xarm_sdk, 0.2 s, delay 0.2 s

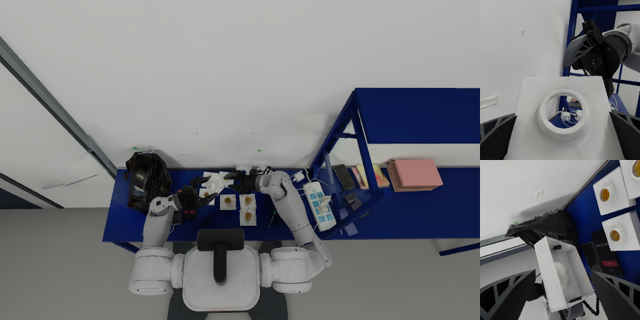R 402 -8 237, 25 86 -45, -35 -35 -87, 55. L 399 61 205, 37 -92 12, -92 -36 14, 86. Camera -81 -33 1395, 46 -3 -89, -2 -100 2
right.set_servo_cartesian([402.3, -7.8, 236.9, -117.1, 12.2, -22.3])
right.set_gripper_position(521)
left.set_servo_cartesian([399.2, 60.5, 205.1, 50.9, -79.4, 60.7])
left.set_gripper_position(811)

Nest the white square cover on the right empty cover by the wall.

right.set_servo_cartesian([420.7, 25.7, 283.0, -106.1, 18.3, -22.1])
right.set_gripper_position(517)
left.set_servo_cartesian([413.1, 83.2, 242.3, 36.1, -64.3, 82.3])
left.set_gripper_position(426)
